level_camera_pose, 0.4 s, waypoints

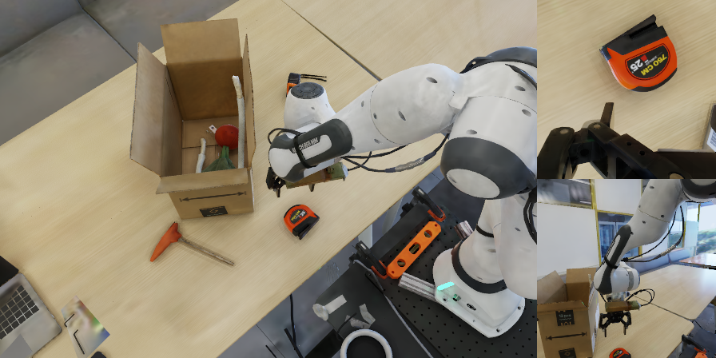R 52 1121 525, -4 97 -23, -97 -10 -23, 84. Camera 1228, -1 89 45, 100 1 0
R513780381496597477403490477084

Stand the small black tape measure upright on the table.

R512787379509598481412500453084
